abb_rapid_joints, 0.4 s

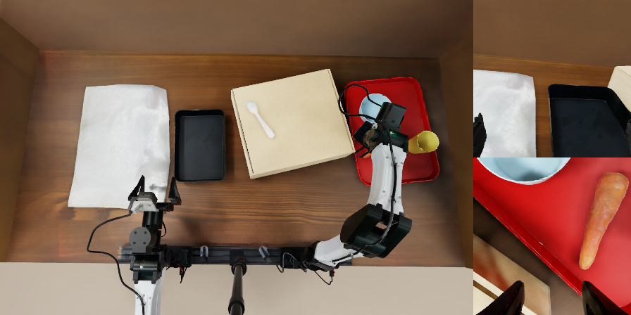R joints -22 109 88 -49 10 16, 395 -437 129, 24 -27 -93, -65 -76 5, 41. L joints 2 1 1 -5 2 -6, 243 242 184, 100 -4 -8, -3 -99 12, 95. Camera 154 0 1056, 18 0 -98, 1 -100 0
T_ROB_R: MoveAbsJ [-22.1,109.0,87.9,-49.1,10.5,16.4], vmax, fine, tool0;
T_ROB_R: g_MoveTo 41.0;
T_ROB_L: MoveAbsJ [2.0,0.7,0.7,-4.9,2.3,-5.6], vmax, fine, tool0;
T_ROB_L: g_MoveTo 94.8;

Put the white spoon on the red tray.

T_ROB_R: MoveAbsJ [-14.1,107.0,92.6,-56.2,7.3,7.8], vmax, fine, tool0;
T_ROB_R: g_MoveTo 40.5;
